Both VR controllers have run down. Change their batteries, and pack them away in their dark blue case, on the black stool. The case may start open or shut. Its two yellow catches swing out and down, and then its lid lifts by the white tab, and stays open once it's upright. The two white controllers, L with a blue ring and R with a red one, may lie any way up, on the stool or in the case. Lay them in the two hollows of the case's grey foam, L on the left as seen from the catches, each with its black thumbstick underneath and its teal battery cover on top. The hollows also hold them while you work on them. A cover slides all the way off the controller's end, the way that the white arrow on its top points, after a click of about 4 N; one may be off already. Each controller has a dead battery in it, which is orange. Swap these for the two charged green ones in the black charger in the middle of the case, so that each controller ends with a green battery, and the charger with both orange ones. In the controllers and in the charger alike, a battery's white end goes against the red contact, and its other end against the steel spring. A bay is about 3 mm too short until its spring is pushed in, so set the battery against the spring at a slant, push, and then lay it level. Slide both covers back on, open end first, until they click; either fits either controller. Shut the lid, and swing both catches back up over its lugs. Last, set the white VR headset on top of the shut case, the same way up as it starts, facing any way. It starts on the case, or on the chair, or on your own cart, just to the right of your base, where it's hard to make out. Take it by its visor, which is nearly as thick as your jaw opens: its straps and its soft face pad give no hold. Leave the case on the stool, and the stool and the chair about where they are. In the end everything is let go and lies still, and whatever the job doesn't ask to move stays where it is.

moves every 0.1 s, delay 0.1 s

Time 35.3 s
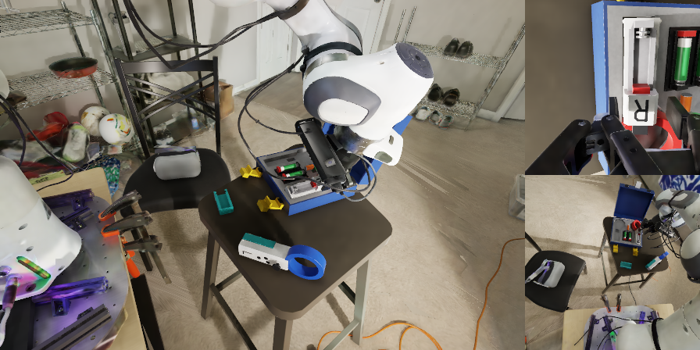C540 R540607374484593534464462585048e450483333

hold
hold
hold
hold
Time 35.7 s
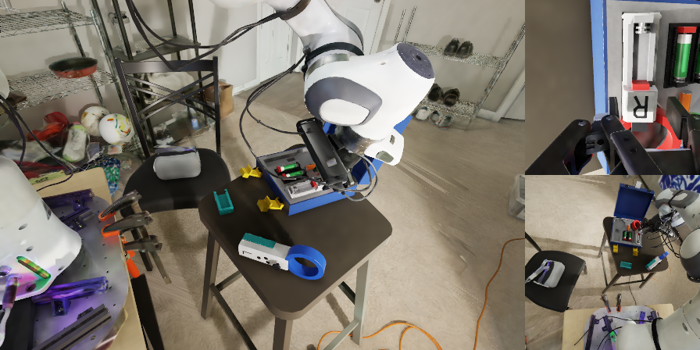C540 R540607375484592534464462585048e451484334

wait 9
R498504501
R498509504499500499500
R498512505
R498514506
R500513505
R502512503
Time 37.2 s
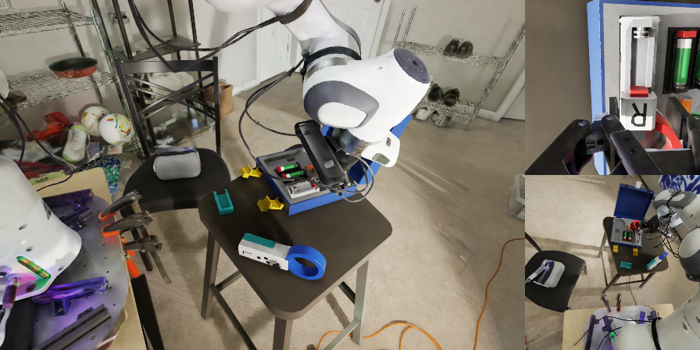C540 R539609376482592534464461585048e451485334

R503509502499500497500
R504506501499501497500
R504504501499501497460
R505503501499501497460
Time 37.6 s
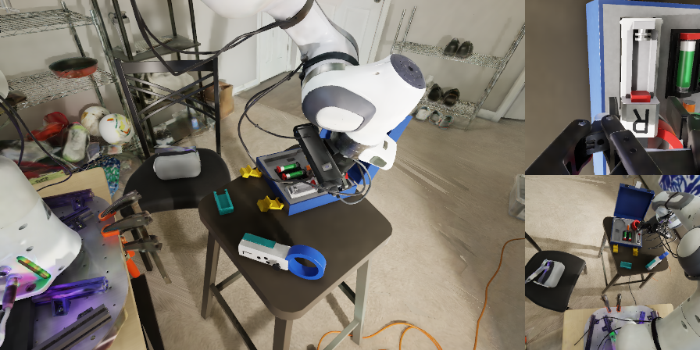C540 R539611377482592534464461585045e452485334

R505503501499501497460
R504503501499501497464
R503503501499500497466
R502503501499500498466
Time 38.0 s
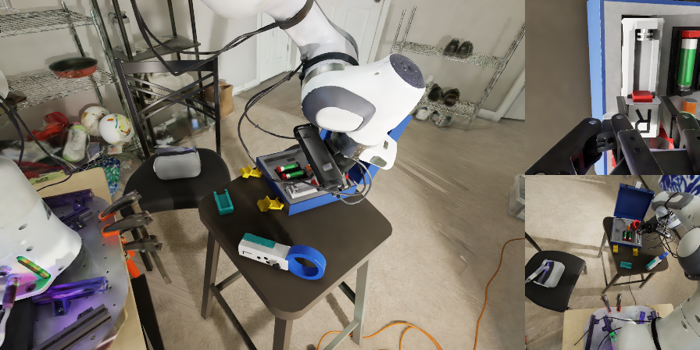C540 R539611377482592534464462585034e452485335

R502503501499500498466
R502503501
R502503501
R502503501
R502503501
R502501501497501496490
R502500502494501494490
R502500503490501492490
R501500503487501492490
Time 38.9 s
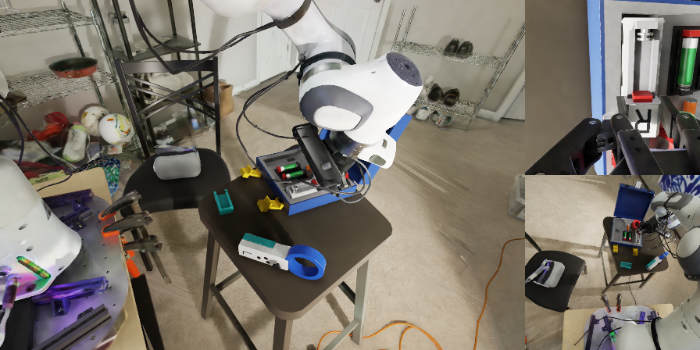C540 R539611377485594532462465586034e450484336

R501500503484501492490
R500500502484502492490
R500501502484502492490
R500502501484502492490
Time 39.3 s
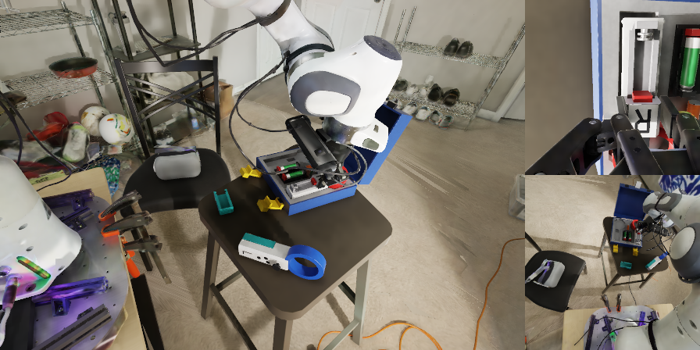C540 R539610378491598518460480590034e447482341

R501503500484501492490
R501504499484502492490
R501506499488502494490
R501508498491502495490
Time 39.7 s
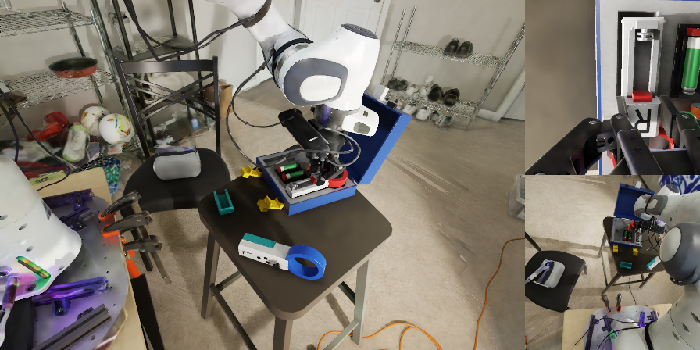C540 R539610379497600504460496591034e445481346

R501510497495501497490
R501512497497501497490
R501512497497501498490
R501512497497501498490
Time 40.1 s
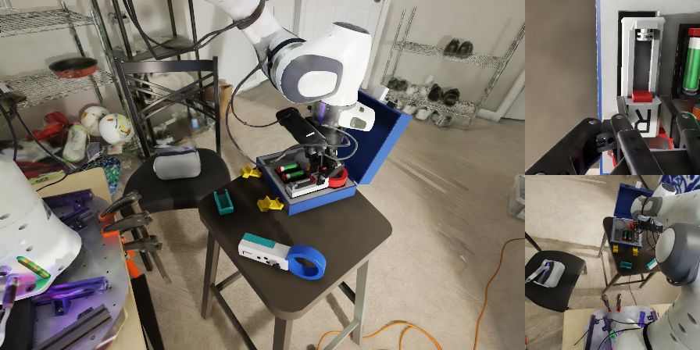C540 R539610379499600501460498591034e444480348

R501512498497501498490
R501511498498501498490
R501511498498502498490
R501511498498502498490
R501511498498502499490
R501511498498502499490
R500506498
R499500498
R498499498
R497497497
R496497496
R495498495
R495498495
R495498496
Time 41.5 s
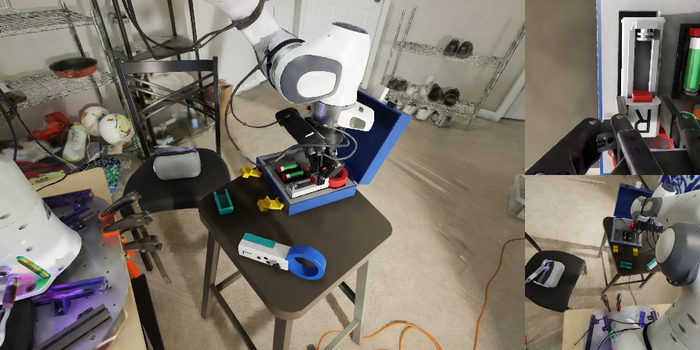C540 R539610379499600501460499591034e444480348

R495499496
R495500496
R496501496
R496502496
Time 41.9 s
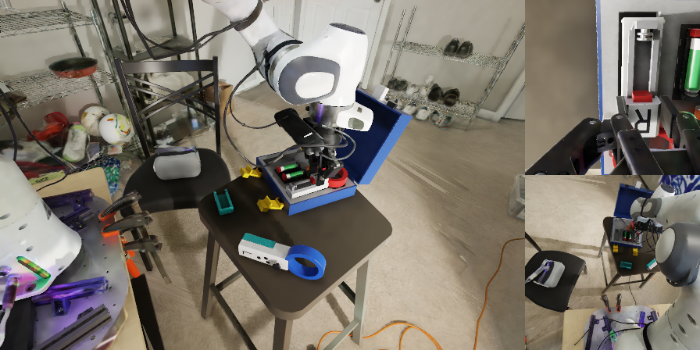C540 R539610379500600501460500592034e443480348

R497503497
R497504497
R497505497
R497506497
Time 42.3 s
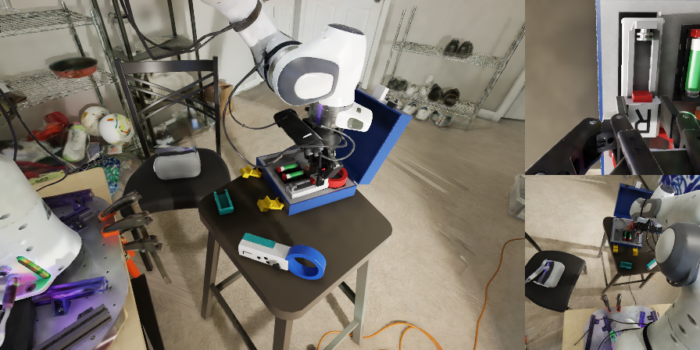C540 R539610379501600501460500592034e443480348

R497506497
R498505497
R499505497
R499505497
R498505497
R499505497
R498505497
R498505497
R498502497
R497499496
R496498495
R495496494
R494496494
R493496493
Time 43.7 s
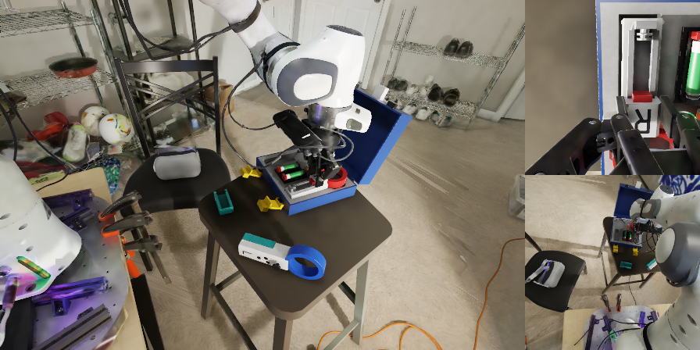C540 R538611378501600500461500592034e443480348

R494496494
R496495495
R496495495
R496495495
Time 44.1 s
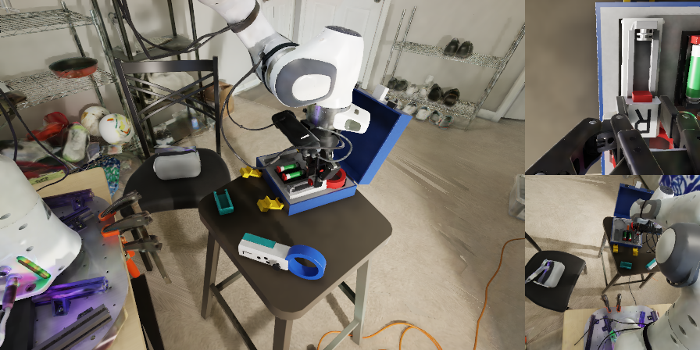C540 R537611378501600500461500592034e443480348

R497497495
R497499496
R498502497
R498504497499499502490
R499506497498499503490
R499507498498499504490
R499507498498499504490
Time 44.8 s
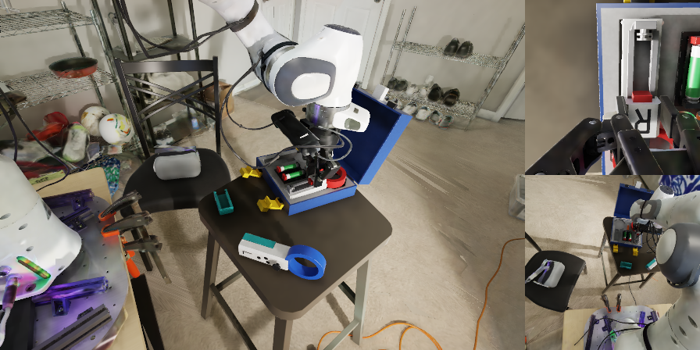C540 R537610378501600500461501592034e443479348

R499507497498500504490
R499507497498500504490
R499507497498500504490
R499507497498500504490
R499507497498500504490
R499507497498500504490
R499507497498500504490
R500507498498500504490
R501507498499500504490
R502507499499500504490
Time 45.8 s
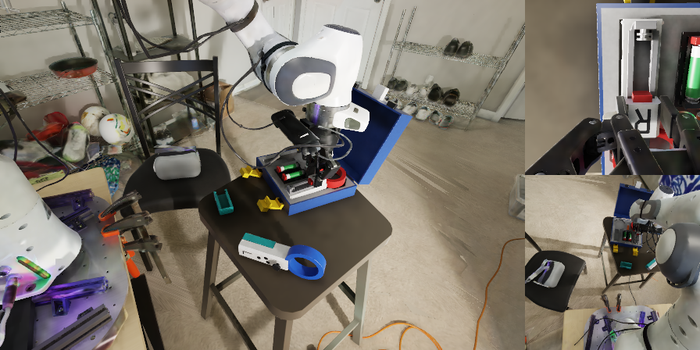C540 R537611378500600499461501592034e443480348

R503507499499500504490
R503506499499500503490
R503506499
R503506499499500502514
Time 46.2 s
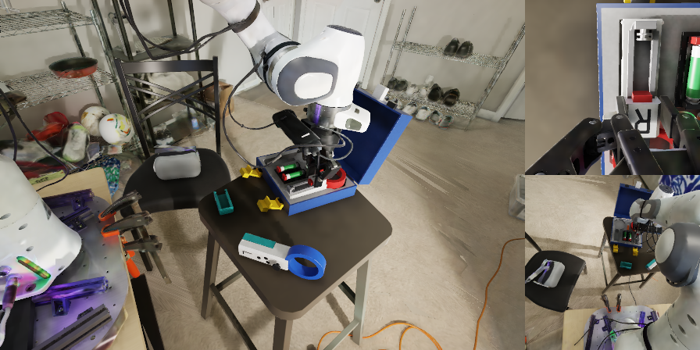C540 R537611378499600499461501592034e443480348

R503506499499500502514
R503506499499500502514
R505504500500500501508
R507501503
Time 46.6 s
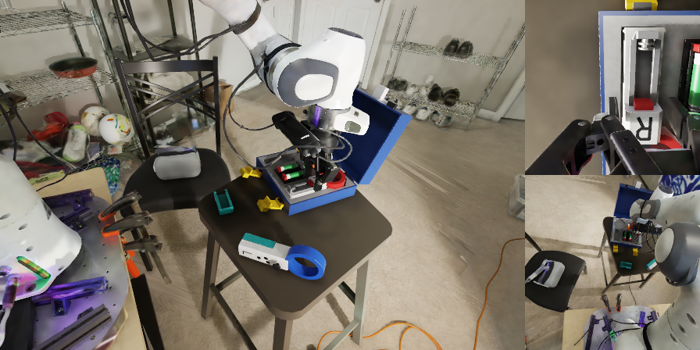C540 R536612377497600498461501592048e444481348

R507499504
R505498503
R502499502
hold
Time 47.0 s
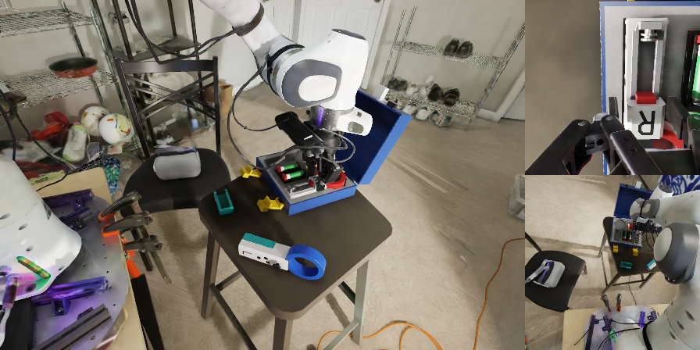C540 R538612377498600498461501592048e445482349

hold
hold
hold
hold
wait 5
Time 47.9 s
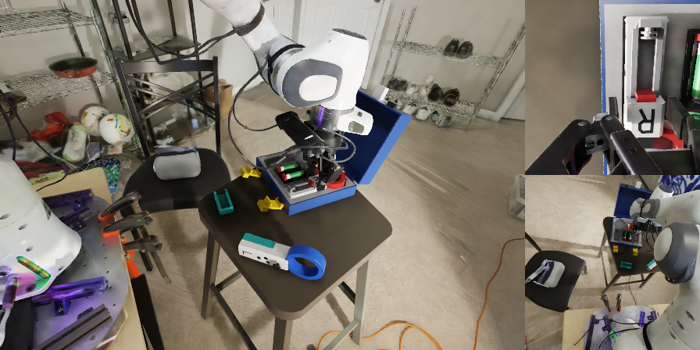C540 R538612378498600498461501592048e444481348

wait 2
R499486500
R499471500
R497463501500487500500
R495457502500475500500
R492466504500455500500
R489478503500439500500
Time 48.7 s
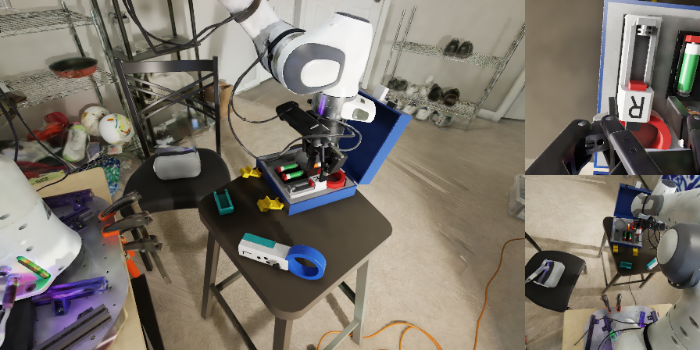C540 R538603380498600499443500582048e442478346

R486489502500429500474
R484495501500425499474
R485496500500423499477
R487496501500422498486
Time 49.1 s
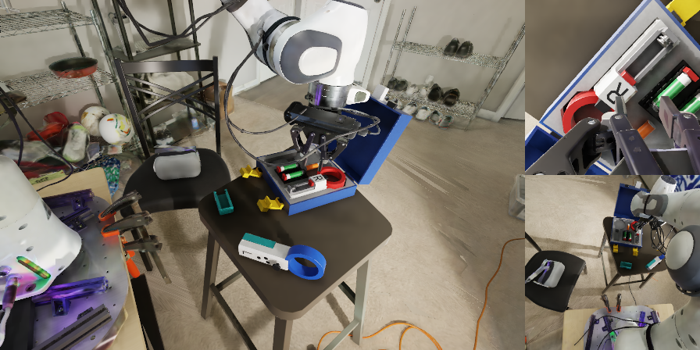C540 R534602382497600499402497522027e441476343

R489495503501422497495
R490496504501421497500
R490496504501421497500
R490497504501421496500
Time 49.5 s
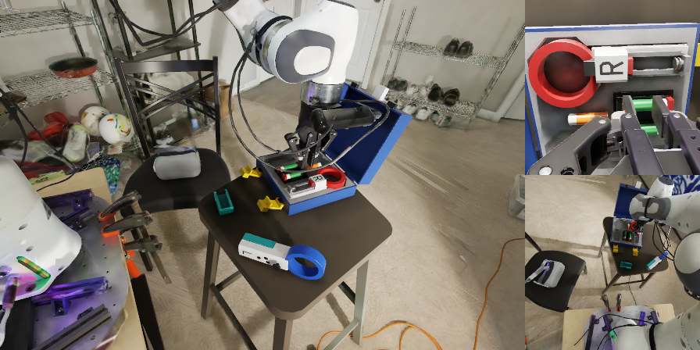C540 R530602385497600499417497445022e440475339

R490498504501422497500
R490498503501422497500
R491499503501425497500
R492499503501428497500
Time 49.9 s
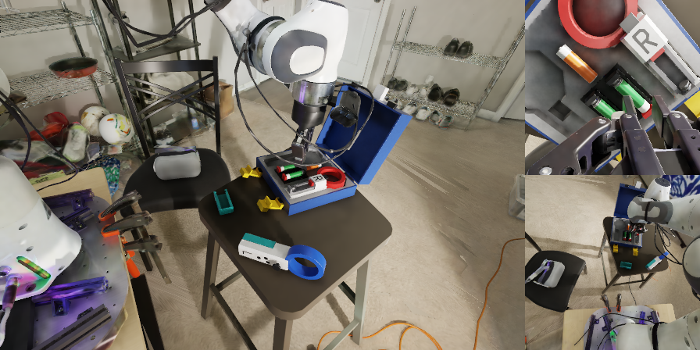C540 R527602387497600499482499402022e440474336

R494505502501441497500
R496510502501453497500
R499518501501471497500e512508483
R502523501501484497500e517513482
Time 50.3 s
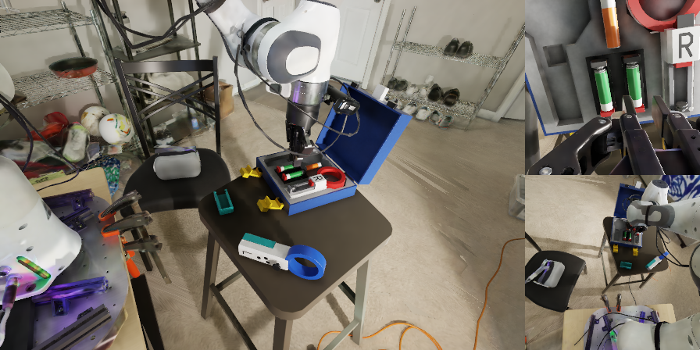C540 R524603387498600498533499406022e441475333

R504520501501492497500
R505515501502496498500
R505508503502499498500
R505503504502499498500
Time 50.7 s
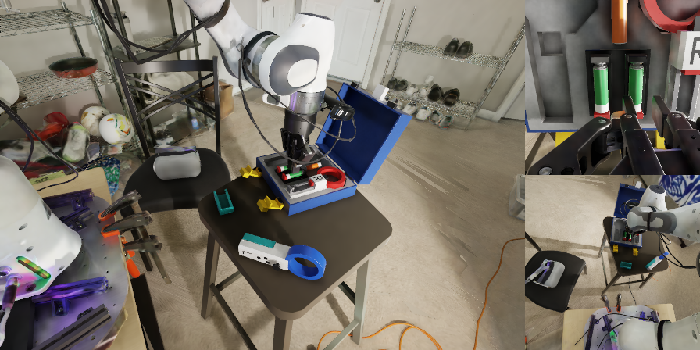C540 R523608387498600498539499408022e444477330

R506501504501499497500
R506501503501499497500
R504502502
R502502501
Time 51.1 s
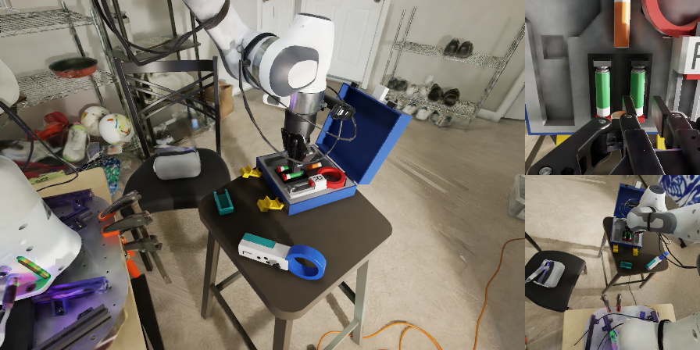C540 R524608388500600499540499408022e444477329

R501502500
hold
hold
hold
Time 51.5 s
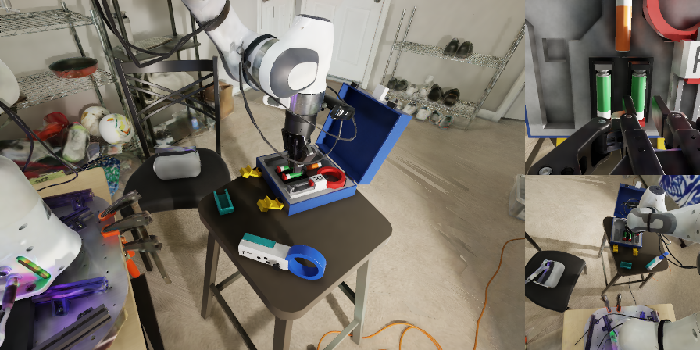C540 R525608388500600500540500408022e445477329

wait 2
R500504500
R500509500
R500511501
R500513501e511511489
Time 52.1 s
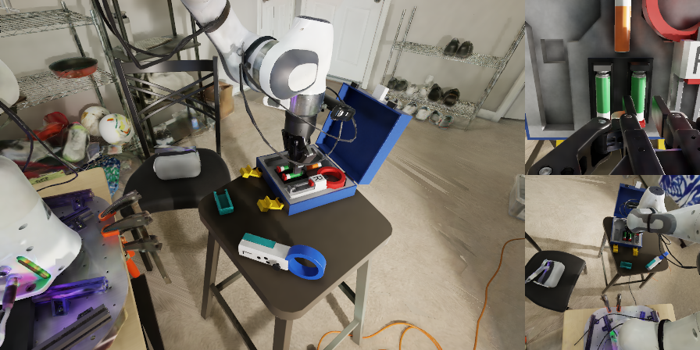C540 R525609388500600500540500408022e446478329

R501512500e512511487
R501510501
R502506501
R502503502
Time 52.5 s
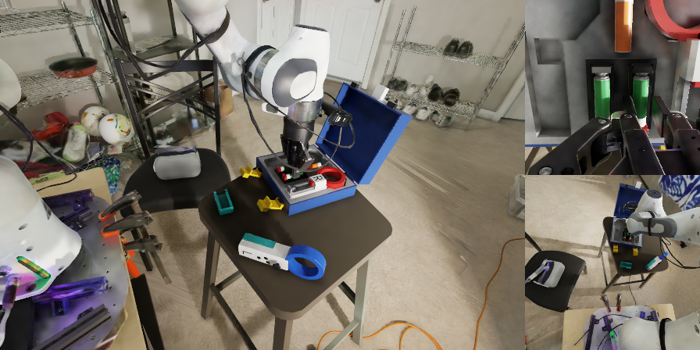C540 R524613387501600499540499408022e448480327

R503500503500500500478
R503498503500500500478
R503498503500500500481
R503499502500500500487
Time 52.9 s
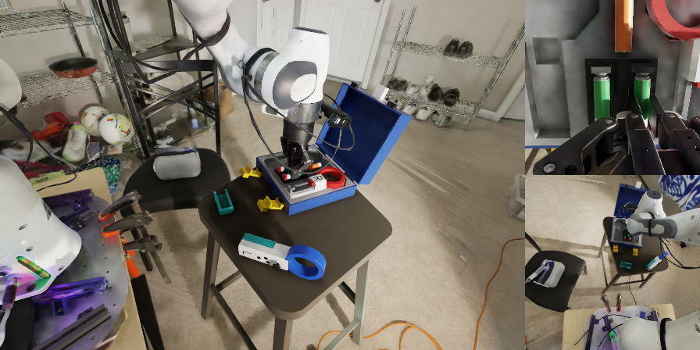C540 R524613387501600499540499408013e448481326

R503499502500500500487
R503499502500500500487
R503499502
R502499502
R502499501
hold
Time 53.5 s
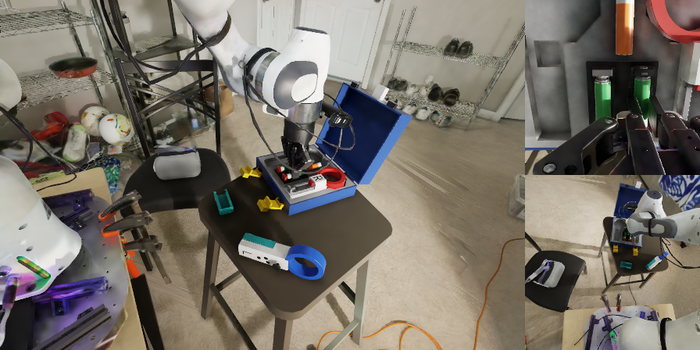C540 R525613388501600500540499408014e448481326

R500485500
R500471500
R500462498501511501490e486487488
R501457495501522502490e483484489
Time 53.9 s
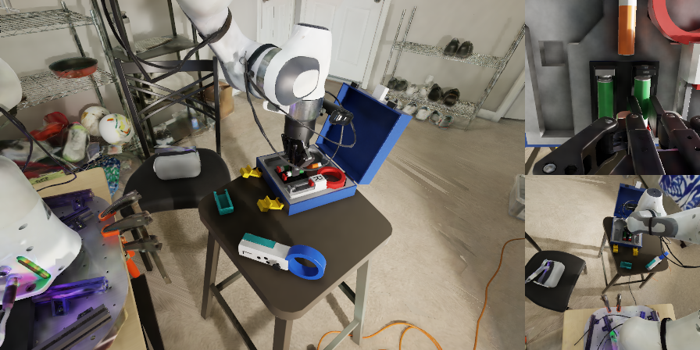C540 R525609389500600499538499407014e448480325

R502465491503542504490
R497479486503557508490
R492492485504567511490
R491498485504572511490
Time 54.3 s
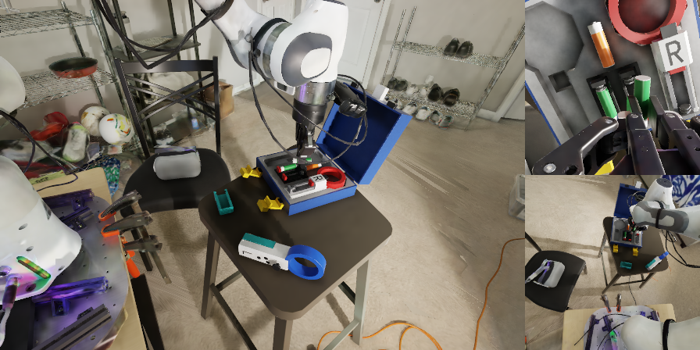C540 R528601388497600506488505401014e446478322

R492499483504574511490
R494498484505575509490
R496497485506575506490
R495498485506575504490
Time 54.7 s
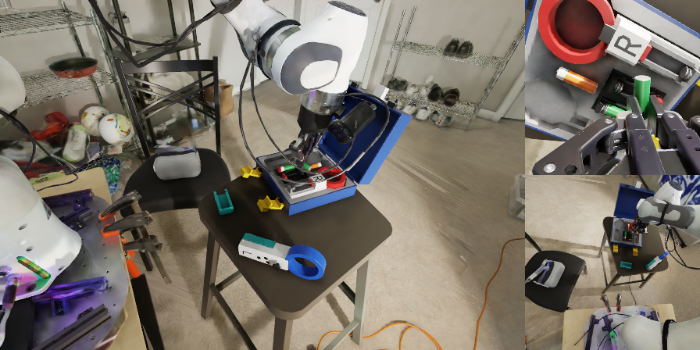C540 R530601385493598517422505437014e444477322

R493498484506574503490
R492498482506573501490
R492498480506572499490
R491497479506572497490
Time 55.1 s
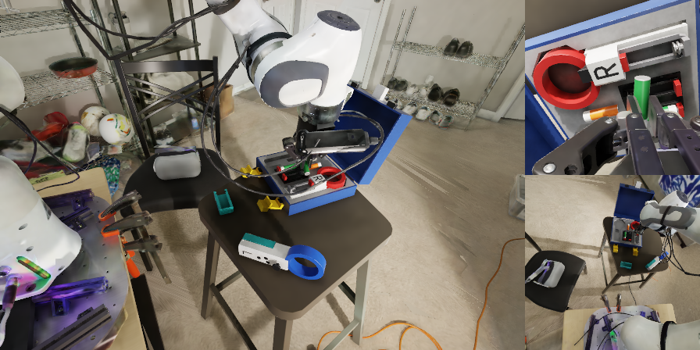C540 R532602383506596526400504508014e441474324

R491496477507572496490
R491495477507571496490
R491496477507566496490
R492496477506562495490
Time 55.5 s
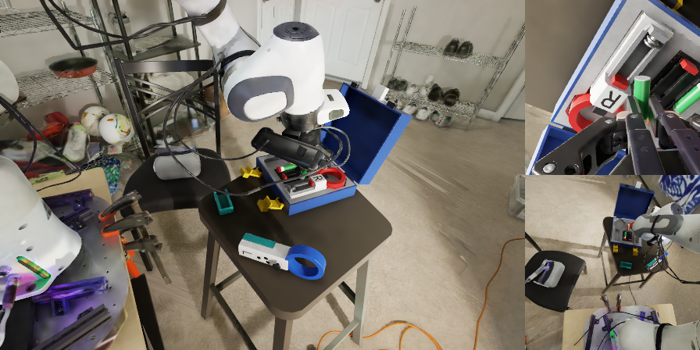C540 R532604380525594522430502571014e436471332

R492499481504543496490
R492502484503526496490
R494503485501513497490
R496504482500508498490
